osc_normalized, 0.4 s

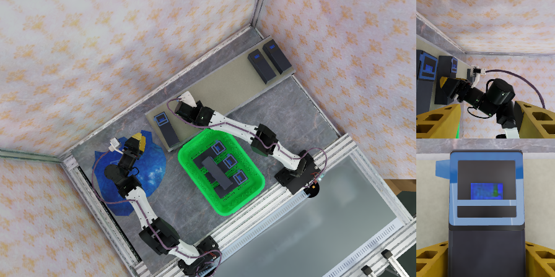R 526 -110 75, 46 -9 -88, -16 -99 1, 55. L 544 136 223, 38 -92 -5, 3 -4 100, 51. Camera 241 35 1424, 10 -9 -99, -66 -75 0

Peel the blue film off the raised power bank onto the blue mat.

[-0.004, -0.015, 0.182, -0.002, 0.030, 0.062, 0.71, -0.013, -0.210, -0.003, 0.003, 0.000, -0.051, -0.12]
